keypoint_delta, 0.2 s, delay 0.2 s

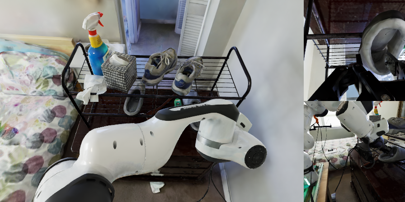R 274 666 387, -2 70 72, -100 1 -3, 43. Camera 903, 1 80 60, 100 -1 0

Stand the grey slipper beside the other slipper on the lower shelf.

R500517517504501500495501499
